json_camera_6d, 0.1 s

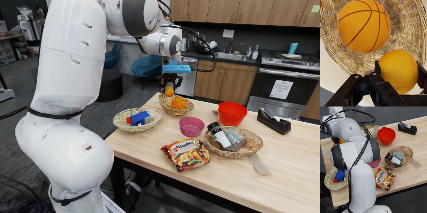R 50 -81 943, -5 87 48, -99 3 -15, 51. Camera 497, 2 -87 -49
{"arm": {"position": [0.050, -0.081, 0.943], "rotation": [0.146, 0.484, -0.863, -0.988, 0.032, -0.150], "gripper": 0.051}}

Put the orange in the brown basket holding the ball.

{"arm": {"position": [0.060, -0.082, 0.956], "rotation": [0.182, 0.487, -0.854, -0.983, 0.073, -0.168], "gripper": 0.011}}
